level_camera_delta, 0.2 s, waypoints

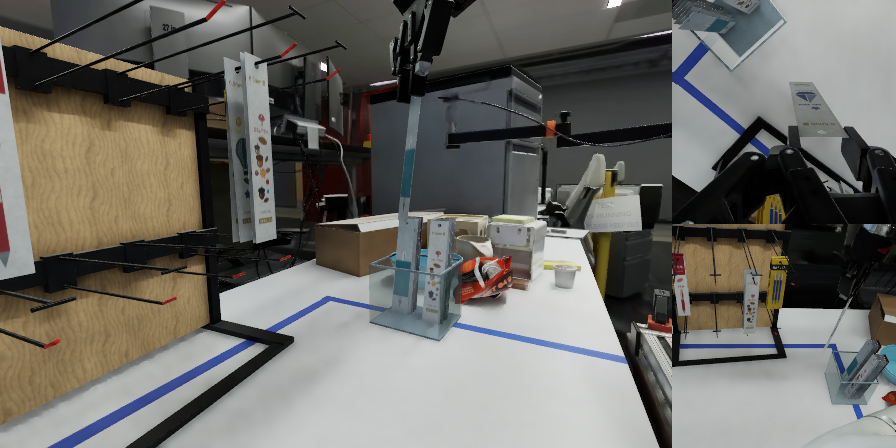R 106 -117 486, -11 99 -3, 22 -1 -98, 33. Camera 267, 0 13 99, 100 2 0

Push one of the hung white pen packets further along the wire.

R486499456501529494467
